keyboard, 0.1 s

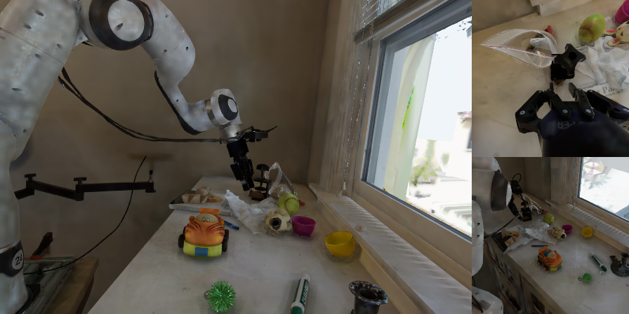R 64 227 909, 37 92 -16, -40 0 -92, 44. Camera 266, 1 14 99, 100 -8 0

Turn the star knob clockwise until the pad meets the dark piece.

> r15 i1 e2 j2 z6
